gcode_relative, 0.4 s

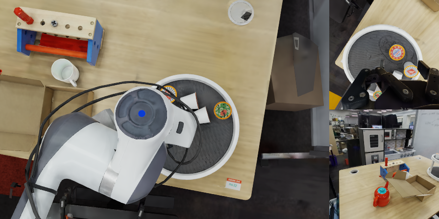R 505 -168 301, 0 -1 -100, 83 56 0, 74. Camera 485 -200 1039, 7 1 -100, 11 -99 -1

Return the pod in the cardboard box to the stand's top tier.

M2
